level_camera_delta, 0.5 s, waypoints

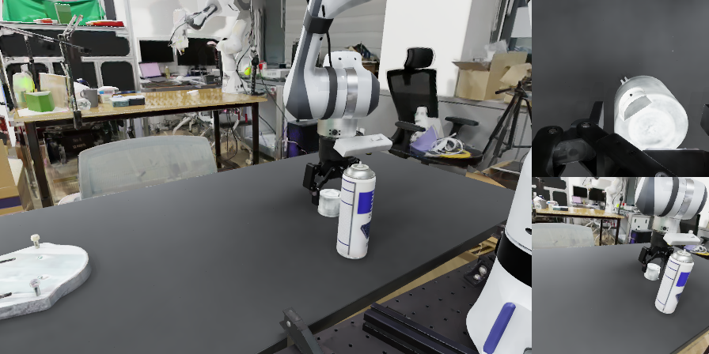R 159 352 771, -1 100 -2, -88 -2 -47, 88. Camera 383, 0 35 94, 100 0 0

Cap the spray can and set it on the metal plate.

R502514508502500499500
